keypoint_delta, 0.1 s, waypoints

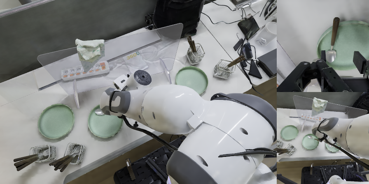R -94 886 293, -32 95 1, -4 -1 -100, 54. Camera 1039, 0 92 38, 100 0 0

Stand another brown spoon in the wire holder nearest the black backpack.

R514569496505501481508502516
